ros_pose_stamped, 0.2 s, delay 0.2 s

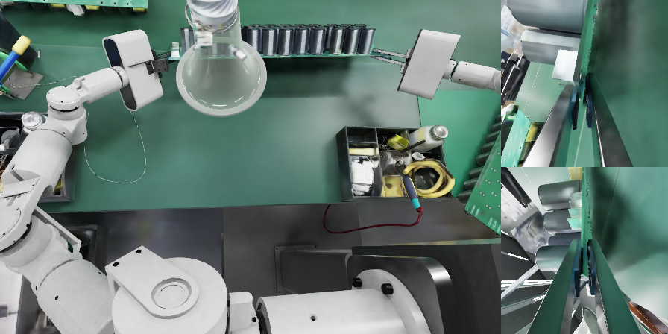R 603 -127 108, 52 74 -44, -70 7 -71, 6. L 590 434 79, 65 -60 -47, -69 -20 -70, 6. Camera 94 369 809, 25 -16 -96, -5 -99 15
right_pose: {position: {x: 0.6032, y: -0.1272, z: 0.1083}, orientation: {x: -0.681, y: 0.505, z: 0.014, w: 0.531}}
right_gripper: {position: 0.0056}
left_pose: {position: {x: 0.5901, y: 0.4337, z: 0.0790}, orientation: {x: -0.579, y: 0.632, z: -0.513, w: 0.042}}
left_gripper: {position: 0.0057}

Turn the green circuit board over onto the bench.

right_pose: {position: {x: 0.6081, y: -0.1268, z: 0.1164}, orientation: {x: -0.677, y: 0.523, z: 0.033, w: 0.517}}
right_gripper: {position: 0.0000}
left_pose: {position: {x: 0.5937, y: 0.4339, z: 0.0860}, orientation: {x: -0.591, y: 0.628, z: -0.506, w: 0.021}}
left_gripper: {position: 0.0000}
